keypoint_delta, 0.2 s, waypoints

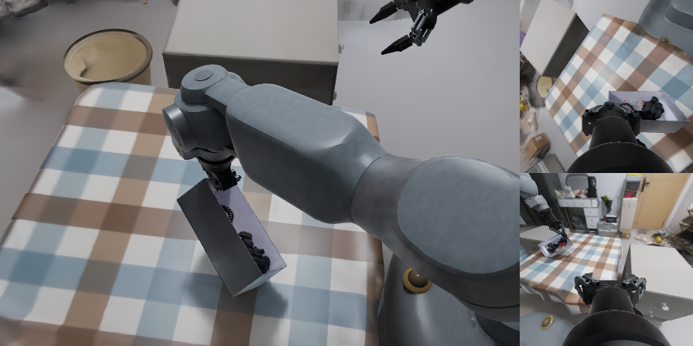R 236 646 875, -81 58 -8, -10 0 100, 101. L -75 710 550, -7 94 34, 51 33 -79, 2. Camera 851, 0 78 63, 100 0 0

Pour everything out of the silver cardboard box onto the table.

L527501488494499499511502497
